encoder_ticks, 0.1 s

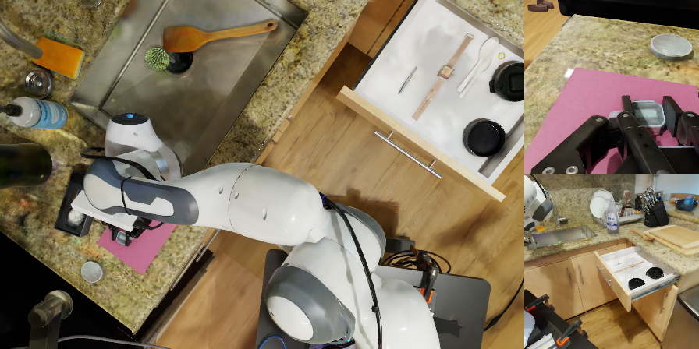R joints 24 71 52 -81 10 113 64, 133 656 19, -87 18 -47, 20 98 0, 34. Camera 424 258 850, -9 9 -99, 16 -98 -10
2320,2853,2638,1124,2158,3336,2776,34

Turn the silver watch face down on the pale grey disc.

2316,2846,2641,1117,2160,3337,2779,0
